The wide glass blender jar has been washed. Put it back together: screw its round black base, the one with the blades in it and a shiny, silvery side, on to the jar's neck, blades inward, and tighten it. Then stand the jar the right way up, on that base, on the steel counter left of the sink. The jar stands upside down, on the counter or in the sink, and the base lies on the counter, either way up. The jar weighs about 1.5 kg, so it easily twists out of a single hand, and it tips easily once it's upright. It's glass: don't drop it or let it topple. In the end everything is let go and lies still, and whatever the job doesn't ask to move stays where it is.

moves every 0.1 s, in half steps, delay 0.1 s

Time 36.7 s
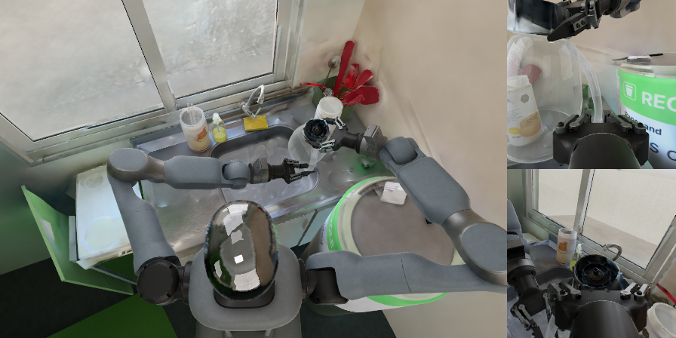C562 R549711399427540556551478583090e618647274 L559746378596523518515512402020e404695350

R485472502508498502490 L495476507506500494490e490502494
R487474501508498502490 L497476506507500496490
R490476503508500502490 L500478504
R493476504506500503490 L503478505
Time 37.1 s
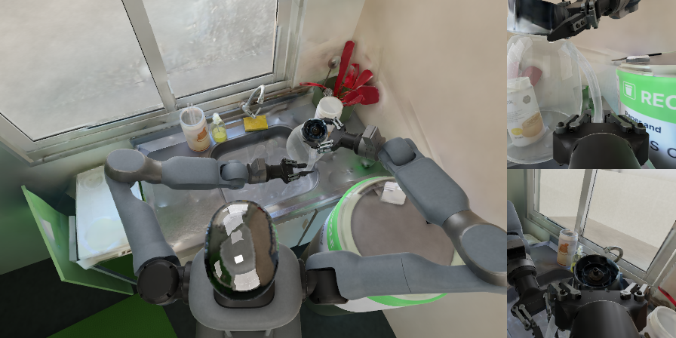C562 R547710399427539556551476583090e618647273 L558745378596523518515514402020e402696350

R496478505505498502490 L503480505
R496478505505498502490 L506480506
R496478505505500502490 L504480507
R496482505 L503484505
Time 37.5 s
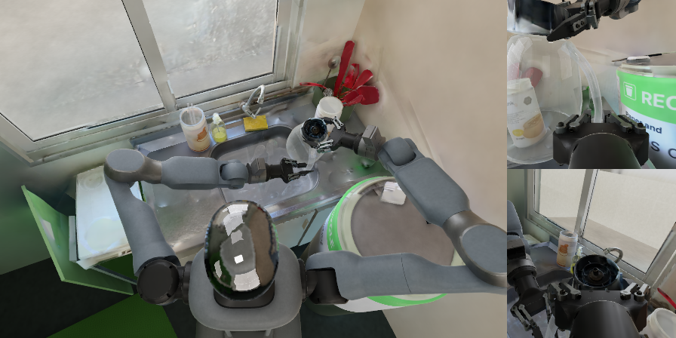C562 R547709399427538556550476583090e618647273 L558744378596522518515514402020e402695349

R497488502 L504488503
R498494501 L503494501
R498496501 L503496501
hold
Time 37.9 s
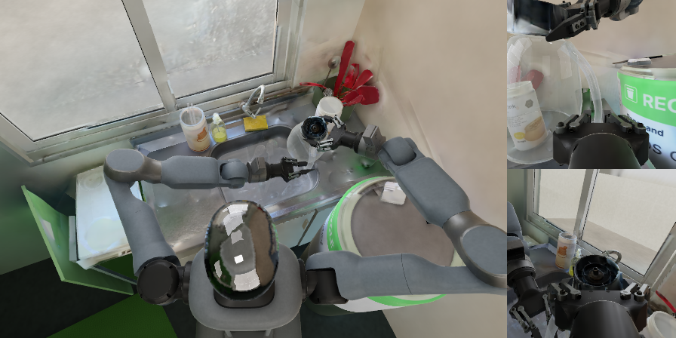C562 R547707399426537557551475582090e618647272 L558743379596521519516515402020e401695349

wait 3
R472488490510498501490 L474494503509498500490
R446474482520496503490 L449486508518496499490
R434472472524494503490 L435486506521496500490
R460486481514496501490 L456496504513498499490
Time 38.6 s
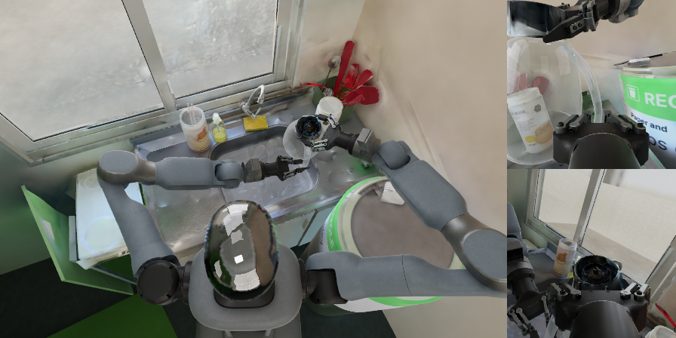C562 R540703398425530559550467580090e618648271 L552740380596518522517524404021e397694346

R459488479514496501490 L455498505514498501490
R446482477523496501490 L442494511522496502490
R438478475526496502490e516526496 L434490514523496501490
R438480475527496503490e523532503 L434490514522496499490
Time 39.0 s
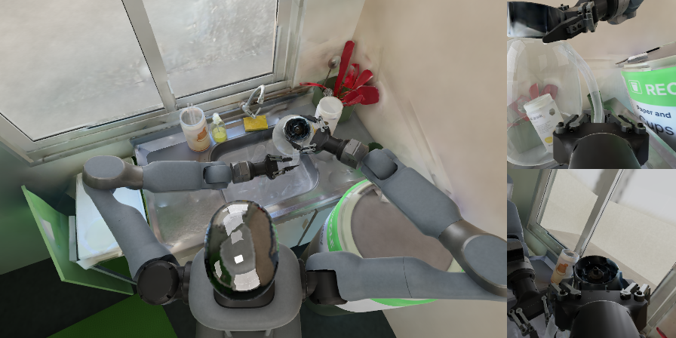C562 R529699393423521561548456576090e619649270 L542738382596515525518538409021e389692341

R436480471528494505490 L433490515525496500490
R446486477523496503490 L442494514521496500490
R446490477524496503490 L440494515522496499490e459512459
R439488472530494504490e531558535 L433492519528496501490e456514454
